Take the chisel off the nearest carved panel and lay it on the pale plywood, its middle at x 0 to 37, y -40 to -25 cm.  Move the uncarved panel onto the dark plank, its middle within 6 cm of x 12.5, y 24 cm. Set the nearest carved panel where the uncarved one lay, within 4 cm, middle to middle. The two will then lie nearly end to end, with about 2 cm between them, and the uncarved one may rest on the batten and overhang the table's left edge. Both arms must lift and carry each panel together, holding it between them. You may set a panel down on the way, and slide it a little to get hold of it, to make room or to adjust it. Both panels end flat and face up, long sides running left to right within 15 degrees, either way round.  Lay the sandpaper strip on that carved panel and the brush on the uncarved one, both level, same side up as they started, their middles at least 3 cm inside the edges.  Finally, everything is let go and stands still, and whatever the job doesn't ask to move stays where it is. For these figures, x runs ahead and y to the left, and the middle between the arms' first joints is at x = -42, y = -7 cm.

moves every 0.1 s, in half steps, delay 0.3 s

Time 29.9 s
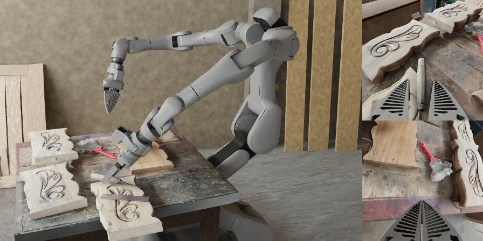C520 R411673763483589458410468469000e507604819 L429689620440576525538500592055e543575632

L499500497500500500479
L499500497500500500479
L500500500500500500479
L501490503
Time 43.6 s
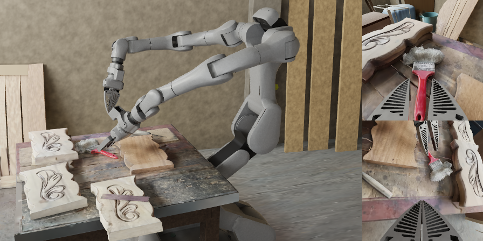C520 R411673763483589458410468469000e507604819 L411693702437569536553504585051e532583657

L500508500
L500508500
L500510500
L501510503
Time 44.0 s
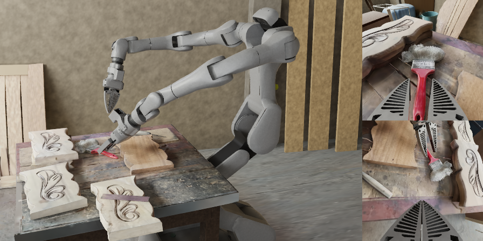C520 R411673763483589458410468469000e507604819 L411696702437569536553504585051e532585658

L500508500
L500506500
hold
hold
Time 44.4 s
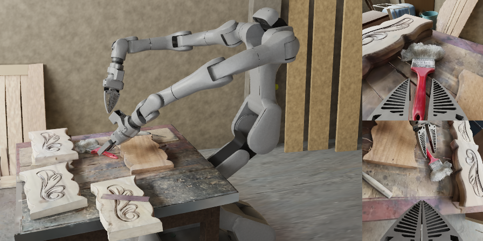C520 R411673763483589458410468469000e507604819 L411698702437569536553504585051e532586659

hold
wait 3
L502500501500502500460
L502500501500502500460
L499500497499500502470
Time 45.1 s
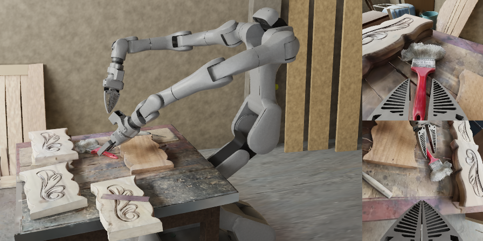C520 R411673763483589458410468469000e507604819 L411698702437569536553504585051e532587660

L501498498500500500479
L501498503500500500479
L501500503500500500479
L501492503
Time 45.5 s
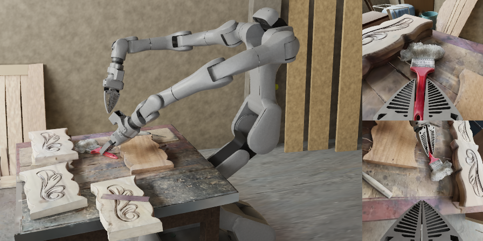C520 R411673763483589458410468469000e507604819 L411698702437569536554505584023e532587659

L501486503
L498464499
L495442496
L493432495
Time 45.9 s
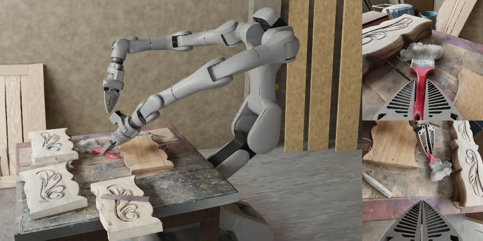C520 R411673763483589458410468469000e507604819 L411698702437569536554505584023e532586658

L493432495
L493450495
L493466495
L495482496
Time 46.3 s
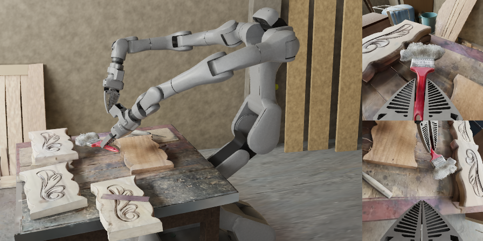C520 R411673763483589458410468469000e507604819 L412688702438569537554504584023e532579654

L496490499e503502491
L496494499e503504492
L503506497
L501504498
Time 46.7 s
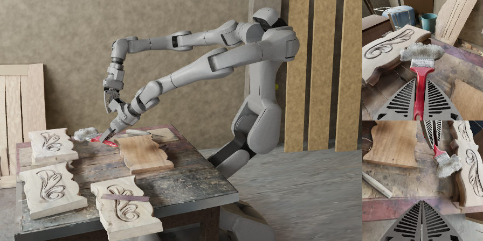C520 R411673763483589458410468469000e507604819 L411683702437569537554505584023e533575652

hold
hold
hold
L505498498
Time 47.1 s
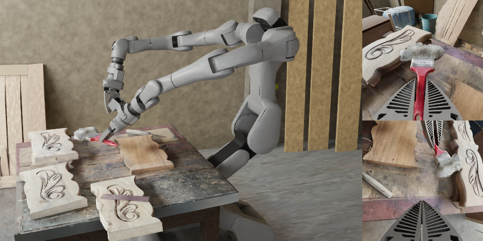C520 R411673763483589458410468469000e507604819 L411683702437569536554505584023e533576651

L514500496
L541498493500506500490
L560494487502510501490
L548492483501506503490
L549490481499506502490
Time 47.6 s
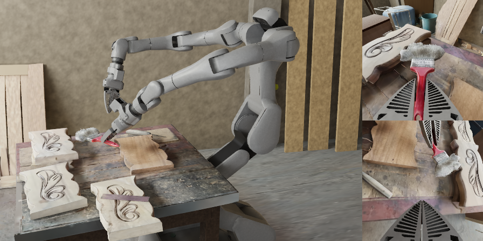C520 R411673763483589458410468469000e507604819 L416684702438569537555504583023e535575647

L561492483499508502490
L562490481499508502490e541492438
L561490483502508501490e545496439
L571500480501508498490
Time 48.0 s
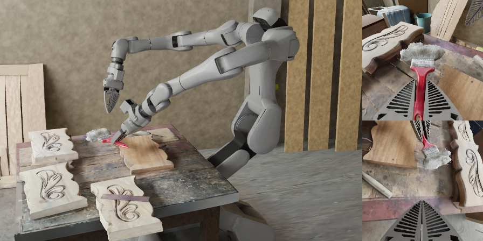C520 R411673763483589458410468469000e507604819 L428685699440569541560504580023e540572636

L574506482501508498490
L567494483501508503490
L567492485501508503490
L562490486500508500490
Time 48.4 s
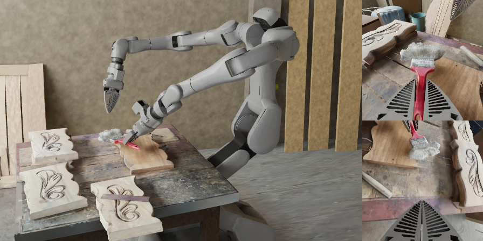C520 R411673763483589458410468469000e507604819 L442685696443569544565504576023e548571626

L533490490
L526494492e529508476
L536502494501504503490e535514474
L546516491
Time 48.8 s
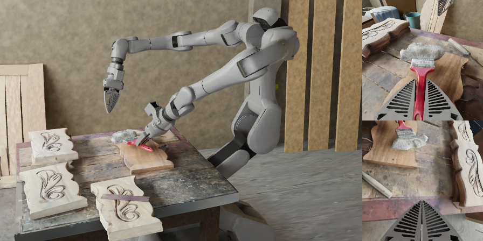C520 R411673763483589458410468469000e507604819 L453685694445569547568504573023e556570619

L534510495501504498490
L517500500
L511504500
L511508500
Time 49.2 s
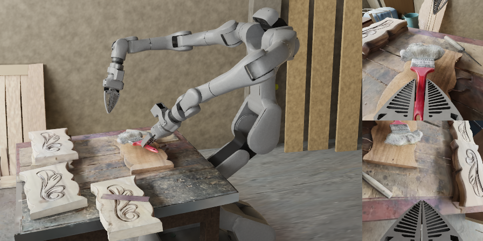C520 R411673763483589458410468469000e507604819 L460686692446569548570504572023e561571615

L510508501
L508508501
L506506502
L504508501
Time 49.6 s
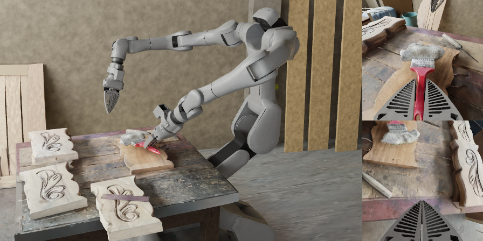C520 R411673763483589458410468469000e507604819 L462687691446569548570505571023e562571614

L504510501
L502510501
L498506499500500500527
L498504499499500502527
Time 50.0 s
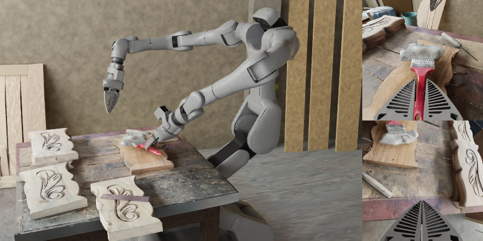C520 R411673763483589458410468469000e507604819 L463689692447569549570504571022e562572614

L500502500501500503523e505508498
hold
hold
L501498504
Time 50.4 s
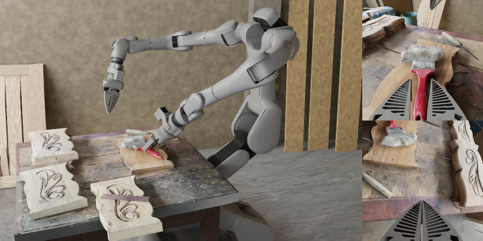C520 R411673763483589458410468469000e507604819 L463690691446569549570505571047e562573614

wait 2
R501502498 L499496502
R503502497 L500492500
R514506490503500497500 L501476498498500499500
R524510485504502495500 L500462494
R535516478506502494500e505486517 L499456478491504495493
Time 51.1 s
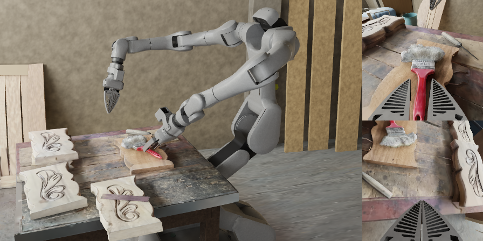C520 R411673762483589458411468468000e507604819 L463689692446568549570504571047e563572614

R542520477509502493500e505484517 L503458463484510492493
R531500471508502496500 L500464447476514489485
R535504468508502494500 L503476437470516487489
R542514470509500493500 L501488430469516487487e483458519
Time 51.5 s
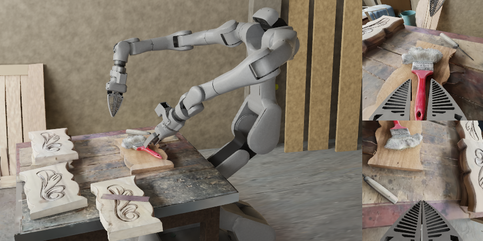C520 R418677758487592462409474468000e508603821 L465682689451573547573505568040e563566614

R542514470508500494500 L500492432469516485493e477466524
R542514470508502494500e496488501 L506502434469516485491
R542516470509502493500e492484497 L504502436469516485494
R533504465508502496500 L504502436469516485492
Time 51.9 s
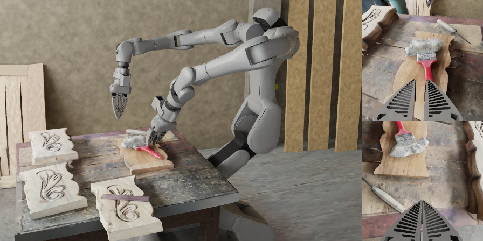C520 R424678753490594466408479467000e507602821 L466680679462584538581510558021e561558617

R537508462506500496500 L501502437469516487495
R542520466506500496500 L502506439472516488500
R537524473508502496500 L500510445476514489500
R526520481e492488493 L498506463484508492500
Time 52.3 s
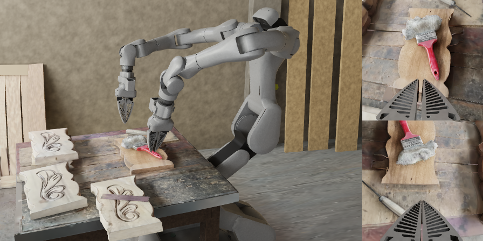C520 R434682746495596472407486467000e506601820 L469682665478595521590511543006e553552625

R514518490e494484500 L497512478491504497495e488510509
R496502492 L497518478494502498495e494516500
R502508494 L505526480495500496500
R508514496501500498500 L503522484
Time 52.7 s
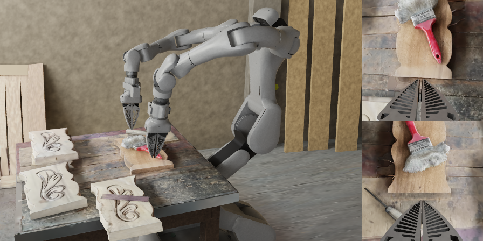C520 R440687742497597476406489467000e505601818 L469684658485598510593511534000e548550631

R509514499 L501514490
R506512500e494486498 L499512491498500499500
R504512499e494482500 L498512493
R491496497 L499514496
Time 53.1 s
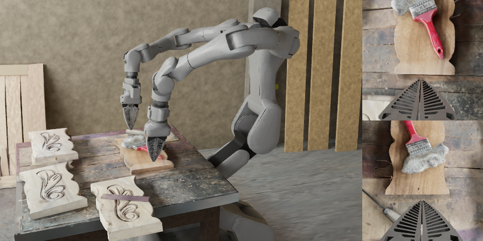C520 R440688741496597476406488467000e505600818 L470688656487599508594510534000e547552631

R493500495 L499514496
R501508498 L499512496
R503506497 L498508495
R505506498 L498506495
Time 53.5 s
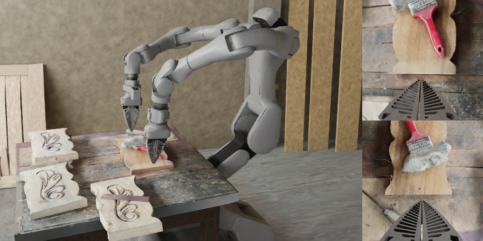C520 R440690741496597476406488467000e505598818 L470690655487599508594510534000e547553632

R505508498e496488499 L498506495
R504508499e496488499 L498506495
R493492495 L498504495
R498494495 L498502495
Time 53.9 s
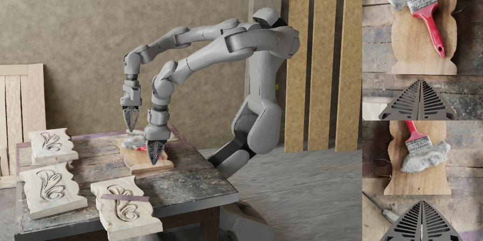C520 R441691741497597477406489467000e504598818 L470691655487599508594510534000e546554632

R499498496 L498502495
L498502495
hold
hold
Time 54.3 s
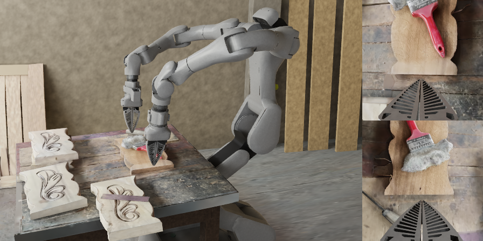C520 R441691741497597477406489467000e504597818 L470691655487599508594510534000e546555632

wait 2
R500502500 L500502500
R500504500 L500504500
R503518499 L500518500
R503532499 L499530502
R507538498 L501534504
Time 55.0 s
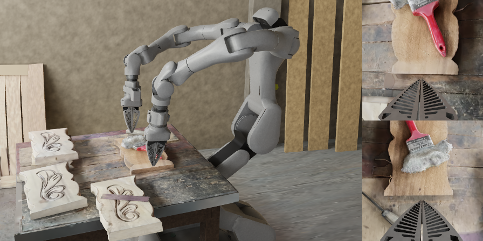C520 R440691741496597476406488467000e504598818 L470692655487599508594510534000e546555632

R509536499 L500532506
R508526496 L497520508
R508516496 L497510508
R508510496 L497502509
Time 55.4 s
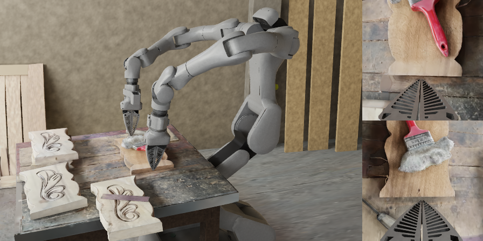C520 R440696740496597476406488467000e504599817 L469697655487599508594510534000e545558633

R508508496e495492496 L496500511
R508508494e495490496 L496500511
R499496491 L497500509
R501496492 L499498510
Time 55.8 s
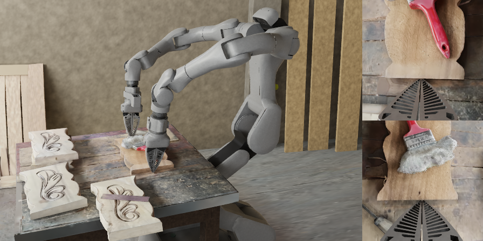C520 R441698739497597476406489467000e504600817 L469699656487599508594510533000e543560634

R503498491 L497498514
R508486490 L501486515
R513476492 L504474518
R519460494 L511456523
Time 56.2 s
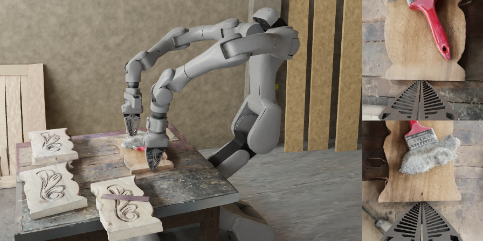C520 R442699738496597477406489468000e503598816 L468699656487599506594510534000e543559634

R523450495 L513444524
R522448493 L508442524
R520448492 L507444524e521474482
R516464491 L505460523e515486486
